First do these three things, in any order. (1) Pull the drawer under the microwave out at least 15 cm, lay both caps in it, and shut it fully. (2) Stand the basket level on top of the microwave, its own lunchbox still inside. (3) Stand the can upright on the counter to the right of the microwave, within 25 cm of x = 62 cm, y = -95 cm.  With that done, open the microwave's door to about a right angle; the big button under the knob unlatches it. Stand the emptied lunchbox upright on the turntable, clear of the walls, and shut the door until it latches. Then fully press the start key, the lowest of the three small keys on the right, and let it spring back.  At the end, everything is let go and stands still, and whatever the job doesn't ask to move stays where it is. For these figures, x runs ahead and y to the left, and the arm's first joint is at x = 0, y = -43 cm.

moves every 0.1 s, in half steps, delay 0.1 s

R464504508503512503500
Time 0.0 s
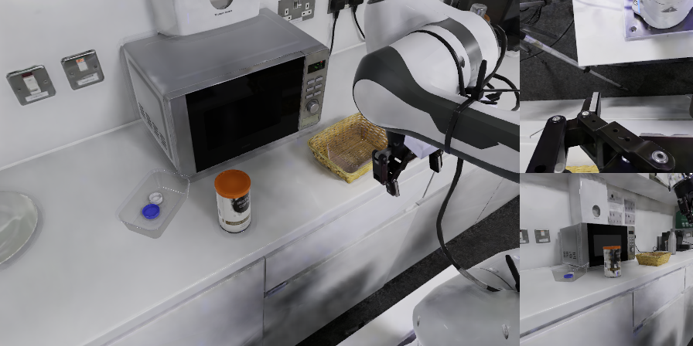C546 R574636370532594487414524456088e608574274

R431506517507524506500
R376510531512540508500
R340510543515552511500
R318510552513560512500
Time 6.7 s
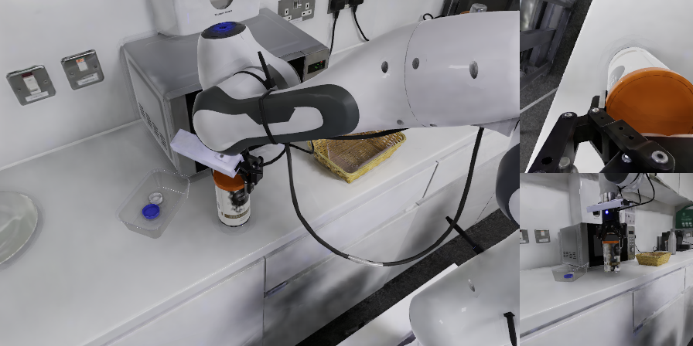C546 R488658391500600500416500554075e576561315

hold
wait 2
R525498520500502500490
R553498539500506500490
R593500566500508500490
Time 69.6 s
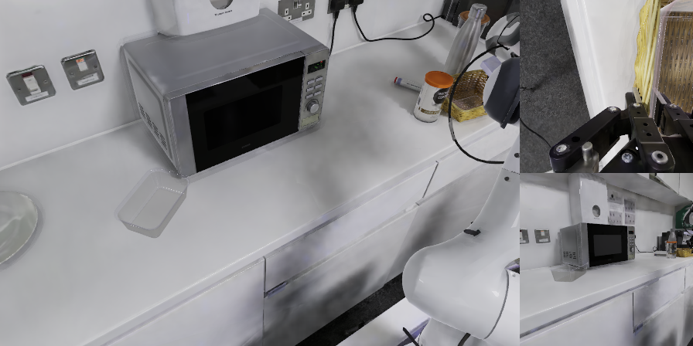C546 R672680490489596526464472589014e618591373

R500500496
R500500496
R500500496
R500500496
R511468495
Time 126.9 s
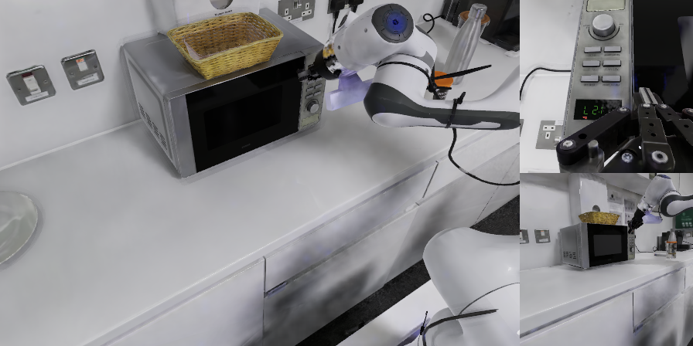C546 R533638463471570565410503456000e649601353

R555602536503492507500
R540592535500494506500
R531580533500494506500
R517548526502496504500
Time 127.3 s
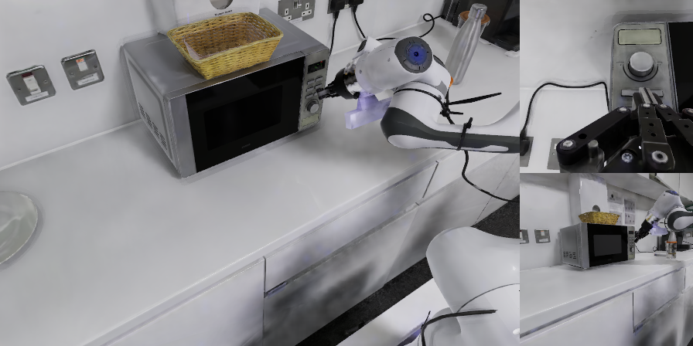C546 R544653467468569565411502454000e655609351

R508522519
R499504513
R496498512
R496498512
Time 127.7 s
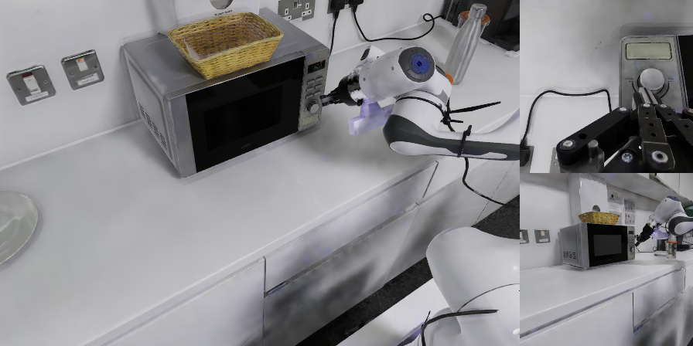C546 R546657469467569565412502453000e656613351

R496498512
R496502510
R497504508
R496504506
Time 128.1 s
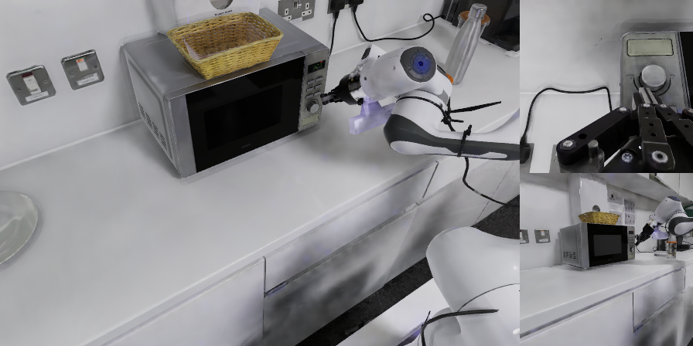C546 R546657470466568565412501453000e656613352

R495504504
R497502503
hold
hold
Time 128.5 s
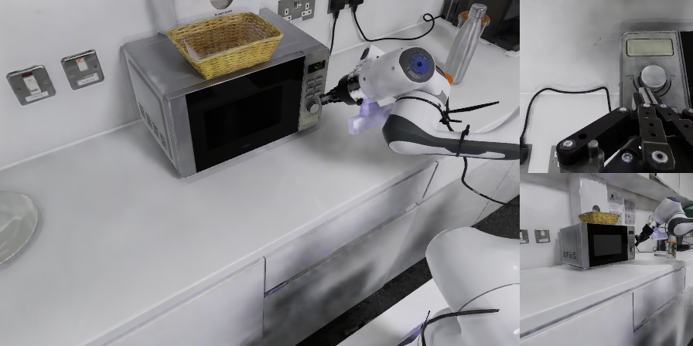C546 R545657470466568565412501452000e656613352

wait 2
R500500504
R496498510
R493498514
R490500517
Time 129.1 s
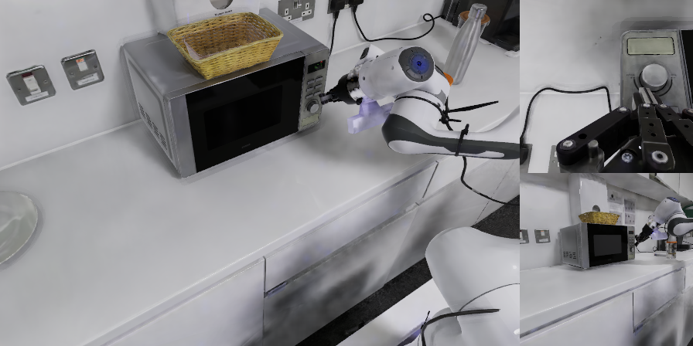C546 R545657471466568565412501452000e655613353

R489500520
R489500520
R490500519
R490502519
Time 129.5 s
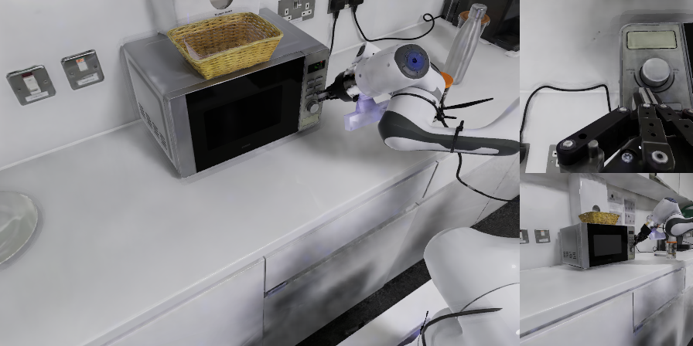C546 R543657473465568565412501452000e654613355

R495502515
R494502513
R494502513
R494502513
R494502513
R494502513
R494502513
R494502513
R494502513
R494502513
R494502513
R494502513
R494502513
R506498498
R514496481
R525492466
R535488449
R548482427500500500540
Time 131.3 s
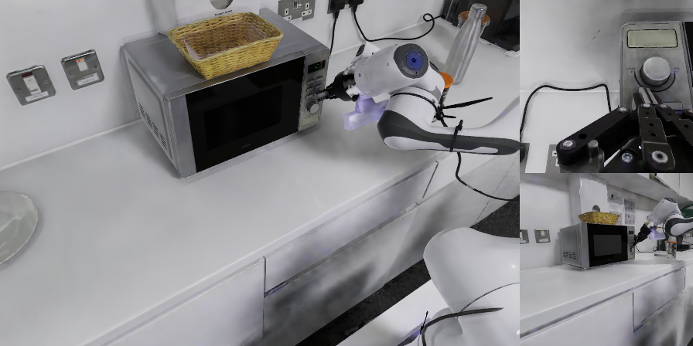C546 R543657474465567565412501452000e654613356

R556478408497500499540
R557478401497500499540
R553478401496500500540
R536486423496500500540
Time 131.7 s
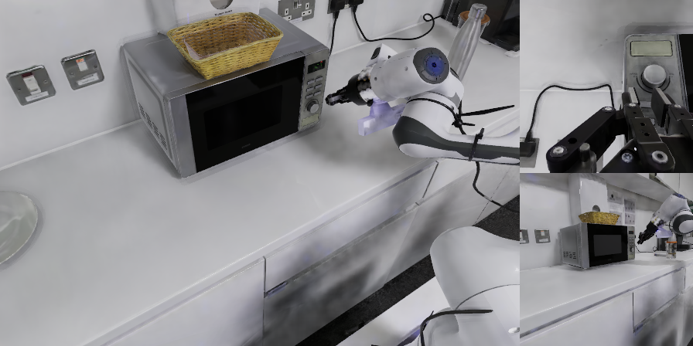C546 R551654465466567566412502453026e659612344

R519492447496500502540
R505494465498498501540
R499494477498498501539
R498492479498498501530
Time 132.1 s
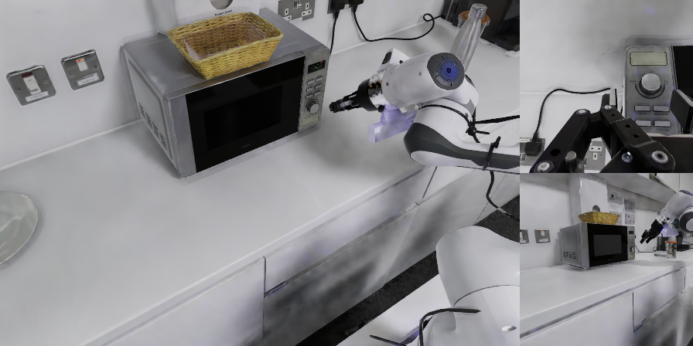C546 R555653459467568566412502453062e661611337

R500490483498498501521
R502492484498500501512
R506496487
R507500491
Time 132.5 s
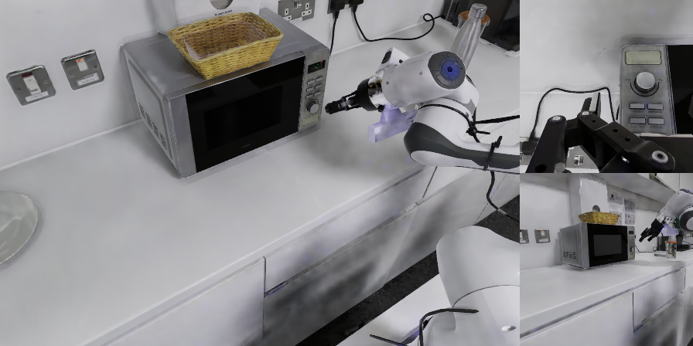C546 R554652457466568565412502452088e661611336

R505502496
hold
hold
hold
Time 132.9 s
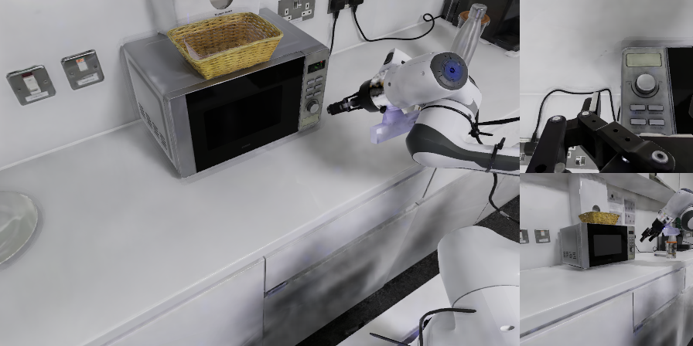C546 R555652456466568565412502453088e662611335

hold
hold
R496500502
R496500502
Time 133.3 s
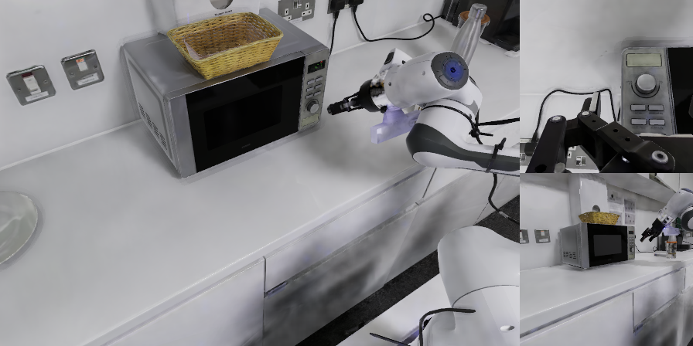C546 R555652456466568565412501453088e662611335

R496500502
R496500502
hold
hold
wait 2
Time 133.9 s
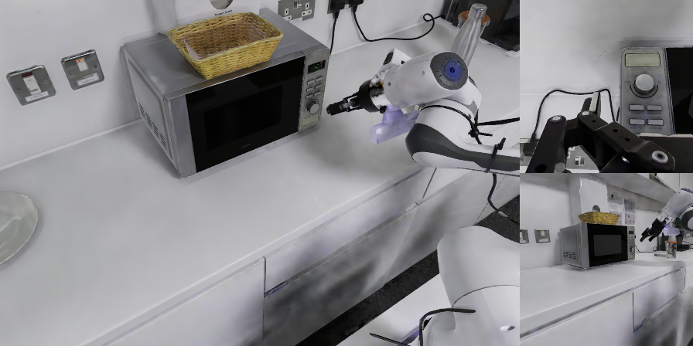C546 R554652456466568565412501453088e662611335

hold
hold
hold
hold
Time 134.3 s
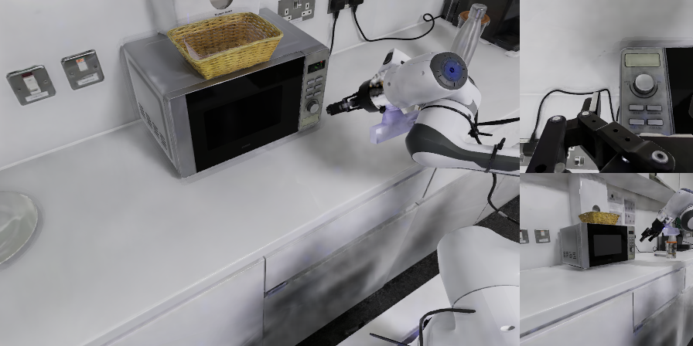C546 R554652456466568565412501453088e662611335

hold
hold
hold
hold
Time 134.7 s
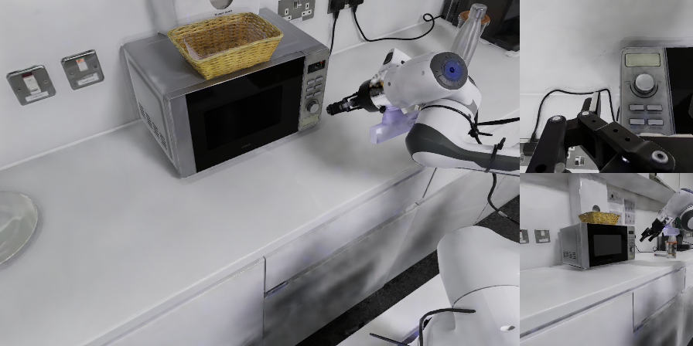C546 R554652456466568565412501453088e662611335

hold
hold
hold
hold
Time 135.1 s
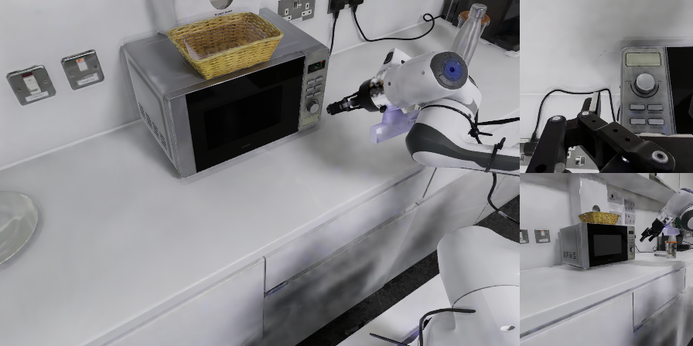C546 R554652456466568565412501453088e662611335

done
